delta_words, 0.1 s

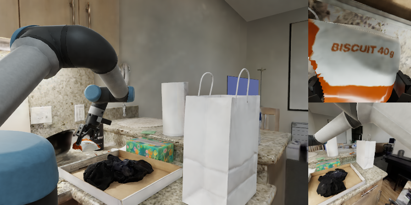R -356 271 976, -34 92 -21, -32 -32 -89, 78. Camera 361, 0 7 100, 100 1 0

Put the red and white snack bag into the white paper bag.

R right 2 up 4 away 2 tipaway 0 close 1
